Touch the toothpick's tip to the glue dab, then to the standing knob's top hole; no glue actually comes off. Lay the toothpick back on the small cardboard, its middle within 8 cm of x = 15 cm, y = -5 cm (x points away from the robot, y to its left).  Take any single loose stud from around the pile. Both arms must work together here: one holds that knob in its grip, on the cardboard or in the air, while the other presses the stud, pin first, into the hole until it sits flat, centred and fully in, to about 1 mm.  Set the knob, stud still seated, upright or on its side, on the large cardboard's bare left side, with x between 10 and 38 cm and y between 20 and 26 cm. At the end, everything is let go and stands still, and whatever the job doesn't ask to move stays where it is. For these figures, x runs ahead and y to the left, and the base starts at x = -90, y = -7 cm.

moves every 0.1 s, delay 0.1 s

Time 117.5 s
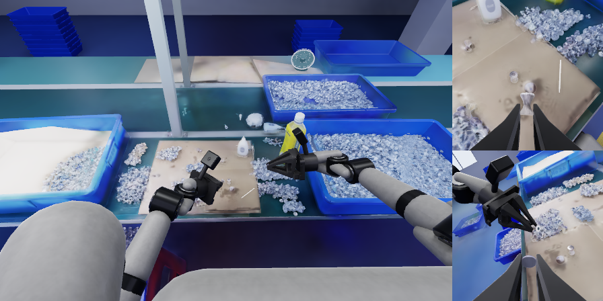C545 R532632362401516497503536593013e596581284 L499649358559559555572492431012e451607248

R472504498511498494490 L498492503502519495490
R473505498511497494490 L496493503501518496490
R473504498511497495490 L497491503502518496490
R473503499511498495490 L497490503502519495490
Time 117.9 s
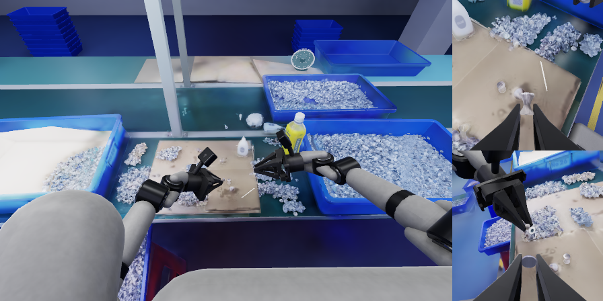C545 R522635361403526498503521598013e594583284 L500647359576553538550490414012e445602254

R473502500510498496490 L497491503502519495490
R476502499507498497490 L497491504502517496490
R483501500504499498490 L499493503501510497490
R487501500503499499490 L501493503501510497490
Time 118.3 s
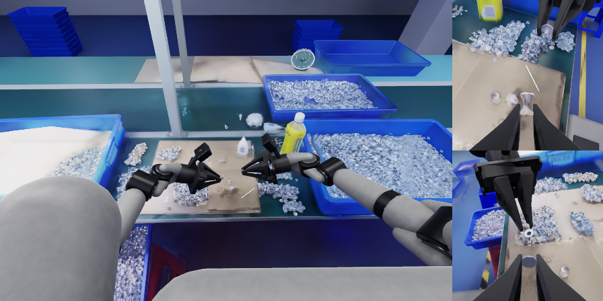C545 R514637361405531499503512599013e591584285 L498644360584549522530490405012e443598262

R487500500 L504493501501512496490
R486499500 L502494502501511497490
R490500499 L503494501501508497490
R493502500 L504496500500508497490
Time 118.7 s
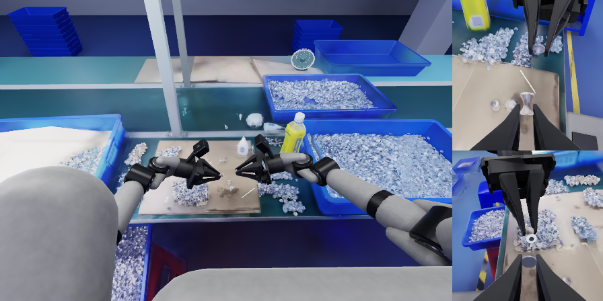C545 R510637361405530498502510599013e589585286 L498642361589545511517491402012e444596268

R493504500 L504496499500510497490
R492503500 L504494500501510497490
R492501499 L503494501501508498490
R494501499 L503496500500506498490
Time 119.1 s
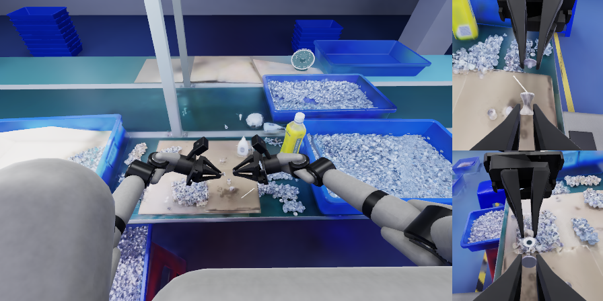C545 R508638361405530499502510599013e588585286 L499641361591542501505491401012e445594273

R495501499 L502498499500504499490e498491509
R496501500 Le495491506
R497501500
R498500500 L496500501
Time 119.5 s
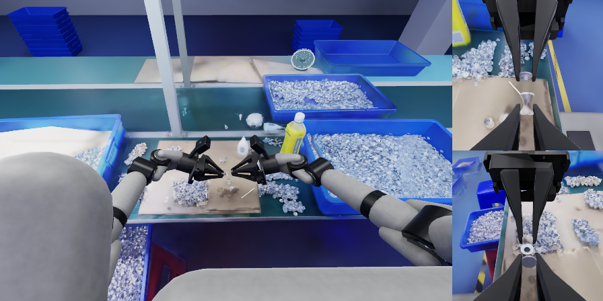C545 R507638361405530499502510599013e588585286 L500640361591541497501491400012e445592275

R498500499
R498501499
hold
hold
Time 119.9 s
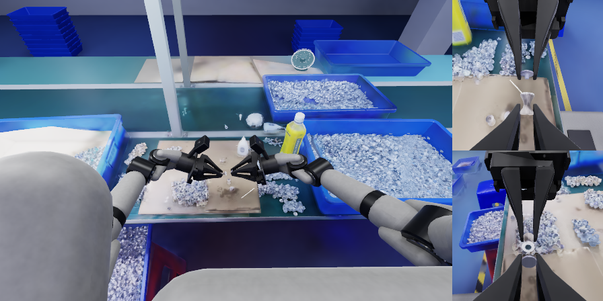C545 R507638361405531499502510600013e587585286 L500640361591541497501491400012e445592276

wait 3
R499500500
R498501499
R496501499
R494502499
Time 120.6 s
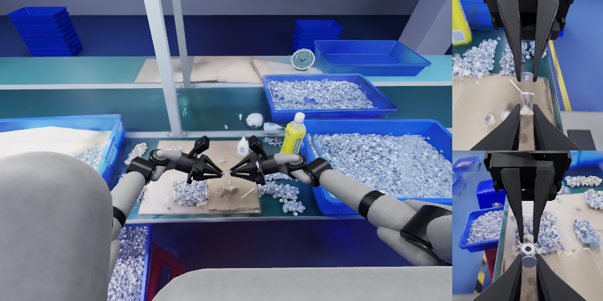C545 R506638361405531499502510600013e587586286 L500641361591541497501491400012e445592276

R494501500
R496501500
hold
hold
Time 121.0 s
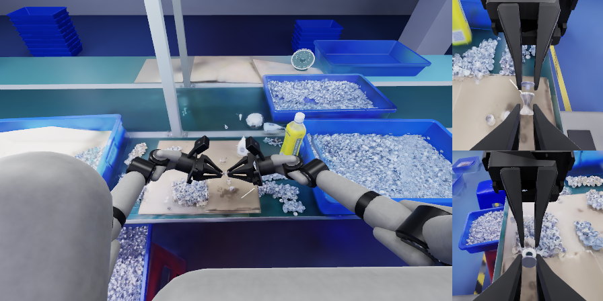C545 R504639361405531498502510600013e586586287 L500641361591541497501491400012e445592276

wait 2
R500499500
R499499500
R498500500
R497500500
R496500500
R496500500
R496501500
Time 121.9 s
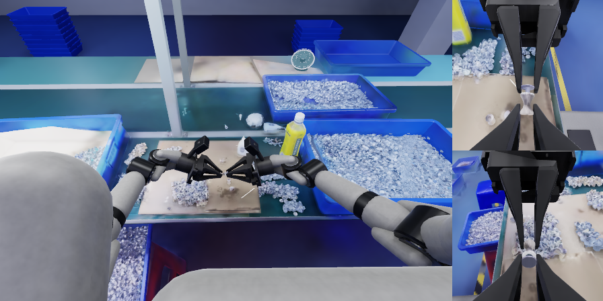C545 R503639361405531499502510600013e585586287 L500641360591541497501491400012e445592276

R496501500
R497500500
R497500500 L501498500
R497500500 L501499500
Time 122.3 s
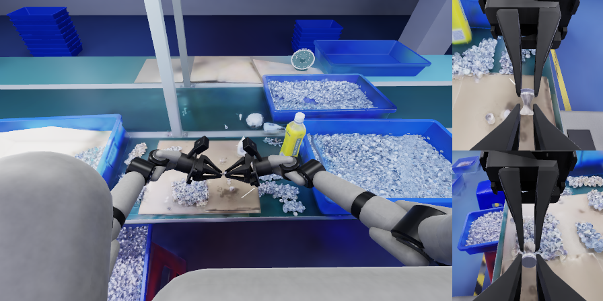C545 R502640361405531498501510600013e584587287 L499641360591541497501491400012e445592275

R497500500
R497500500
R498500500
R498499500
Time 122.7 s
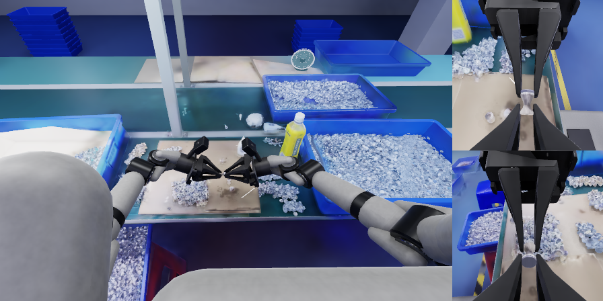C545 R502640361405531498501510600013e584587287 L499641360591541497501490400012e445592275

R498499500
hold
R499498500
R499498500
R499498500
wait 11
R500499500501500499538
R500500500501500499538
R500499500500500500530
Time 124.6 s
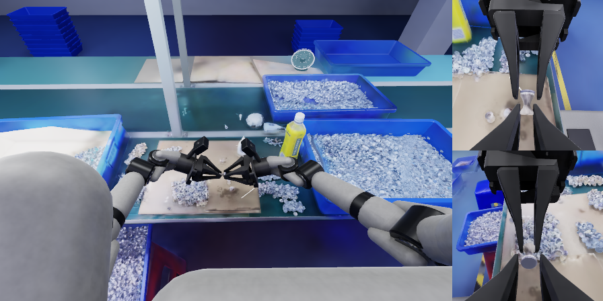C545 R501641360405531499502509600040e584587287 L499641360591541497501491400012e445592275

R501499501500500500510
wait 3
R502499500
R504498500
R507496500
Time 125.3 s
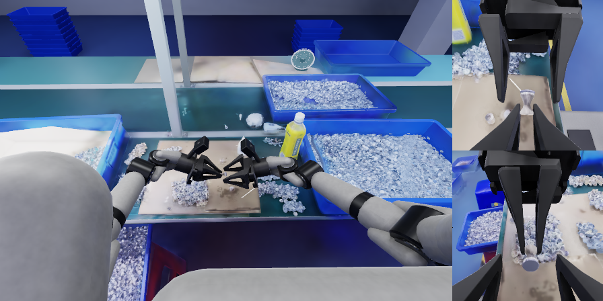C545 R501640360405531499502509600049e585587287 L499641360591541497501491400012e445592275

R511495500
R520493497 L497499501500498501490
R526490494 L495500501499496501490e491495496
R532490491 L487503502499491502490e486496490
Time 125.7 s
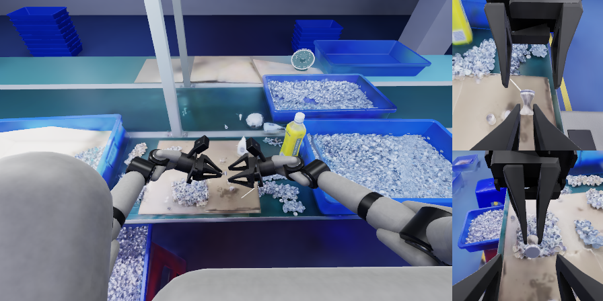C545 R507638360405531499502508600049e589585285 L500640361591541499503491400012e444592274

R535490488 L480506502498487504490
R525493490 L483505501499490503490
R526493490 L479506502499488503490
R528489488 L473506505499482504490
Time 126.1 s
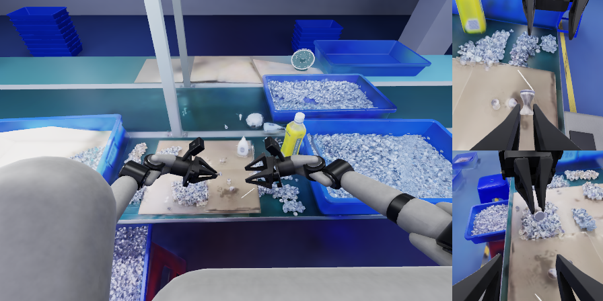C545 R519635356405532499503510599049e598581281 L494642361589544512518489402012e439592269

R521490492 L478504503499487503490
R517495496 L477507501498487503490
R510494494 L473506505498482504490
R505493496 L468507504498480505490
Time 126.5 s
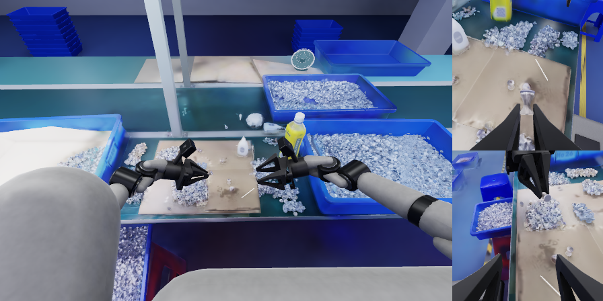C545 R526633354405532499502509600049e603579278 L486643363583548530540489409011e435593262

R504496498 L467509503498480505490
R500497499 L469509502498480505490
R499497499 L470508503498480505490
R499496500 L470507503498480504490
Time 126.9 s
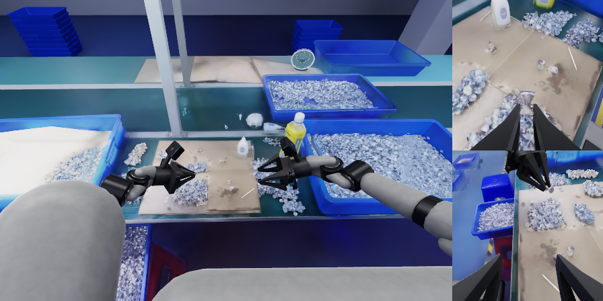C545 R527633354405533499503509600049e604578278 L474646364568554550564490424011e433594254

R499496500 L469507503498480504490
R499497500 L470507503498480505490
R499498500 L471506504498480504490
L472505505498480504490
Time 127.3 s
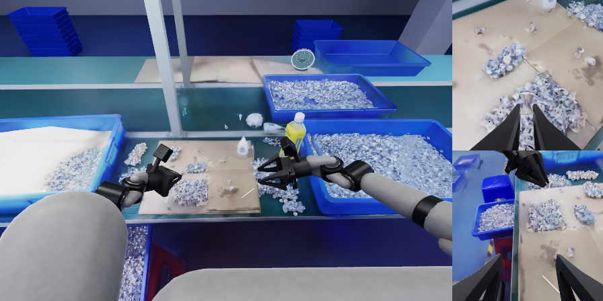C545 R527632353405532499502509600049e604578278 L462649366548559565583493445011e435597249

L472505505498479504490
L473504505499479504490
L472504505499480503490
L472506505499481503490
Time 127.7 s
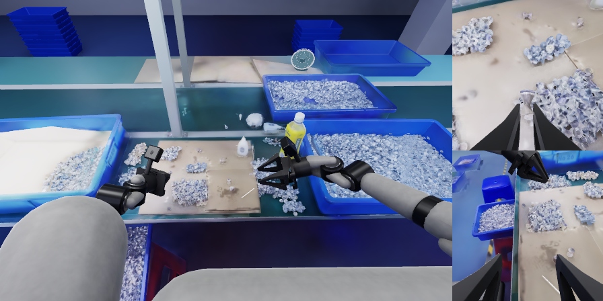C545 R527632354405532499502509600049e604578278 L452651367525563574595497470011e440601248

L472507505499481504490
L477513505498485503490
L479516505499488502490
L483517506500493502490
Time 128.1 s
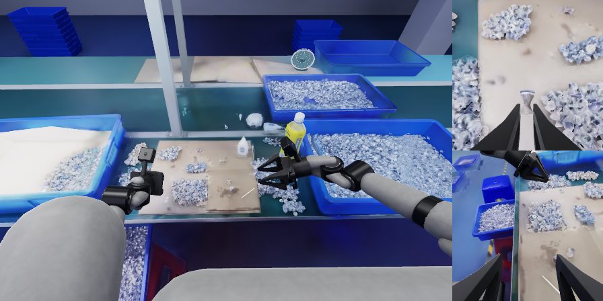C545 R527632354405532499502509600049e604578278 L444657369508565576600499490011e445604250

L489515506500497502490
L492513505
L498506504
L499506503
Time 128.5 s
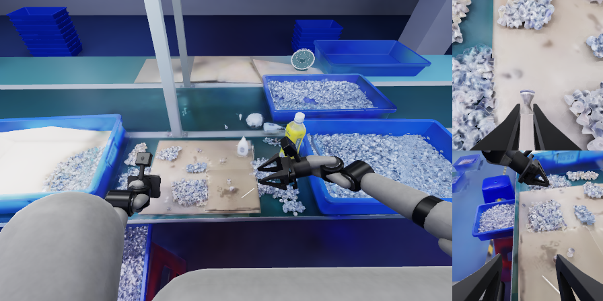C545 R527632354405532499502509600049e604578278 L440662370504565576600501494011e447604252

L499507503
L498508503
L499507503
L499506503
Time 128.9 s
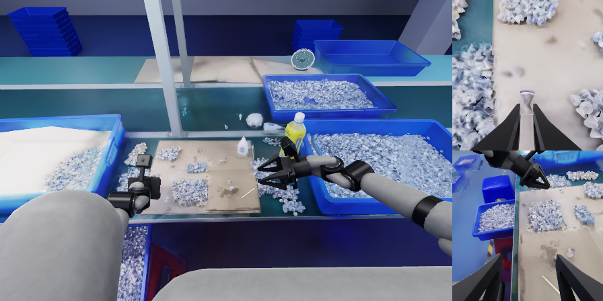C545 R527632354405532499502509600049e604578278 L439665371504565576600501494011e448604254

L500506502
L500506502
L500504502
hold
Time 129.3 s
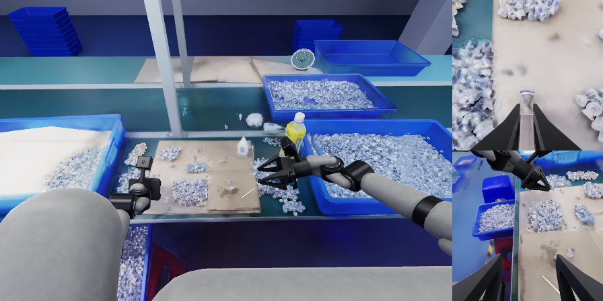C545 R527632354405532499502509600049e604578278 L439667371504565576600501494011e448604255

hold
hold
hold
hold
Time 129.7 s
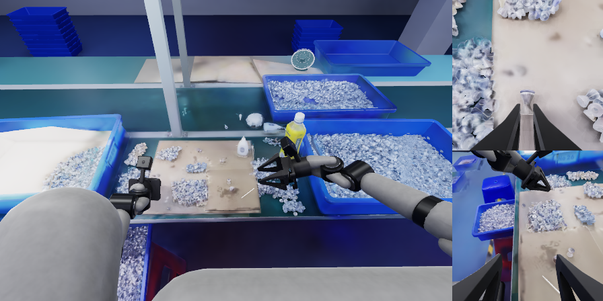C545 R527632354405532499502509600049e604578278 L439667372504565576600501494011e448604255

hold
L501501500
L501502500
L500504500
L499505500
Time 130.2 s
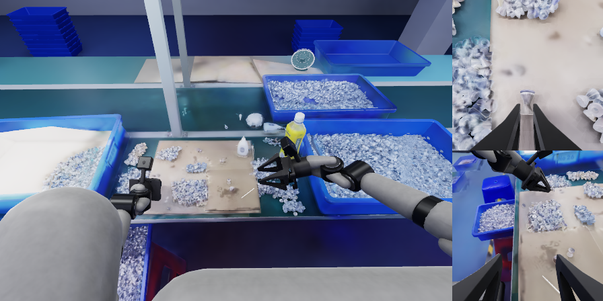C545 R527632353405532499502509600049e604578278 L439668372504565576600501494011e449604256

L500504500
L501503500
L500502501
L500502501
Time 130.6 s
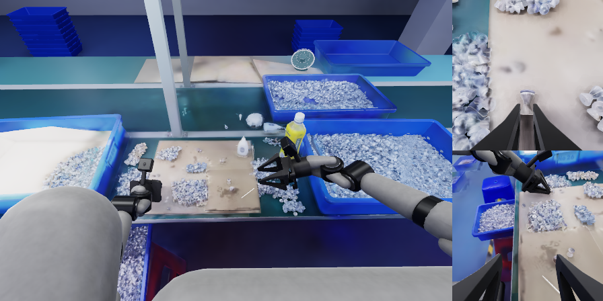C545 R527632353405532499502509600049e604578278 L439670372504565576600501494011e449604256

L500502500
L500502500
L500503499
L500500500
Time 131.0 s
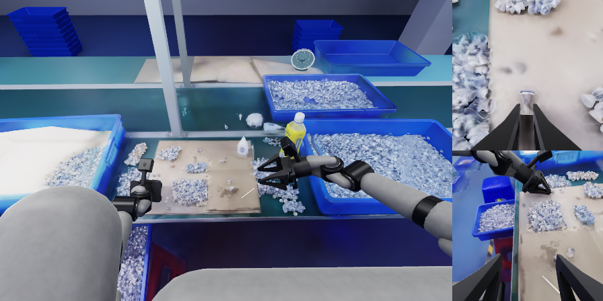C545 R527632353405532499502509600049e604578278 L439670372504564576600501494011e449604257

L500500500
hold
hold
L500501499500500500514
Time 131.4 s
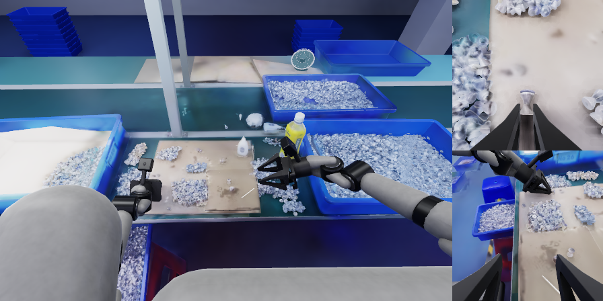C545 R527632353405532499502509600049e604578278 L439670373504564577600501493011e449604257

L500501499500500500511
L500501499500500500509
hold
hold
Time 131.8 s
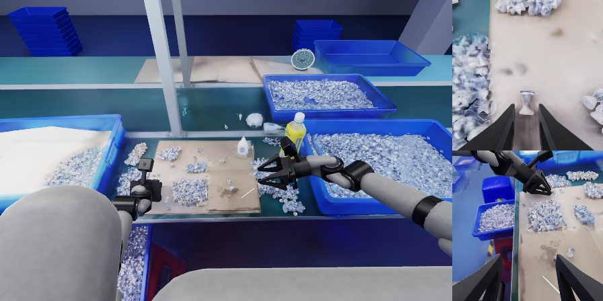C545 R527632353405532499502509600049e604578278 L439670372504564576600501493021e449604256

hold
L500496499
L500494498
L499487493
L496480489
L493473483
L489469479
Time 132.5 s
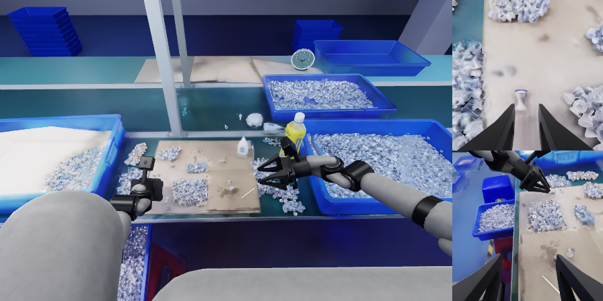C545 R527632353405532499502509600049e604578278 L441663369506564577600500492021e448605251

L492476482
L494484486
L495493492
L494496497
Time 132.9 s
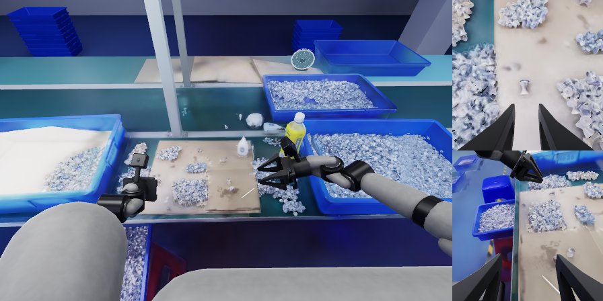C545 R527632353405532499502509600049e604578278 L440656364506564576600500492021e445605245

L494497499
L494497499
L494497499
L494497500
L496498500
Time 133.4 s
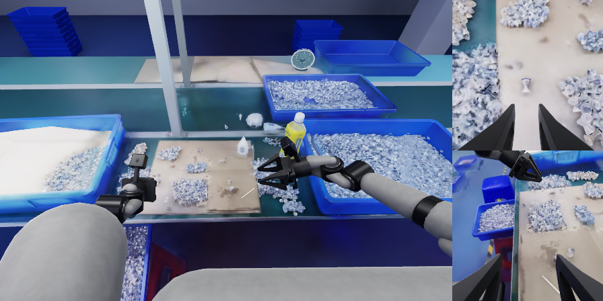C545 R527632353405532499502509600049e604578278 L439656364505564576600501493021e445605244

L498498500
L499498500
hold
hold
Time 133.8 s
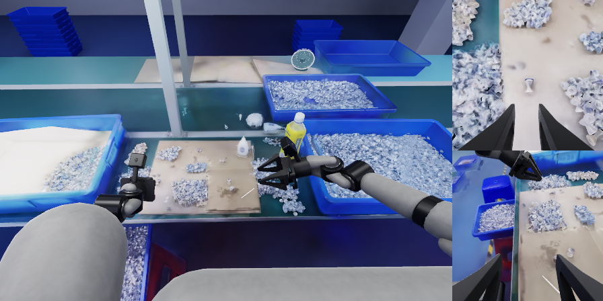C545 R527632353405532499502509600049e604578278 L439655364505564576600501493021e445605244

hold
hold
hold
hold
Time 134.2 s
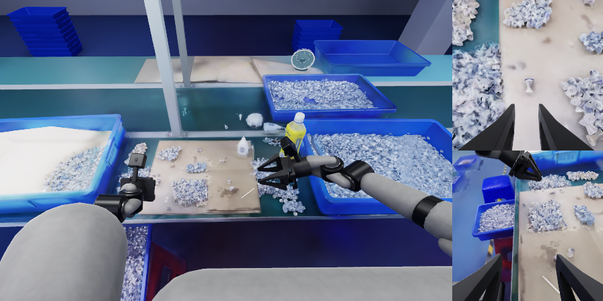C545 R527632353405532499502509600049e604578278 L439655364505564576600501493021e445605244

hold
hold
hold
hold
